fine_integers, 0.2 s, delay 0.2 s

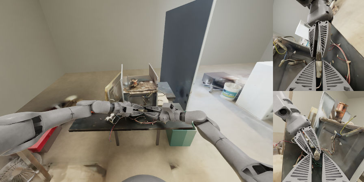R 505 -15 88, 50 82 -26, 86 -43 28, 32. L 518 20 82, 45 -77 -46, -61 12 -79, 19. Base. Camera -118 26 615, 87 4 -50, 4 -100 -2
50510,-1484,8759,-17408,-13484,-15753,3237,51808,2013,8171,-12914,23291,-16197,1916,0,0,0

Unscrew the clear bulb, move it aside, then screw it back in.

50747,-1218,8619,-17420,-13506,-15765,2732,51807,2007,8173,-12907,23294,-16217,0,-2,10,-6
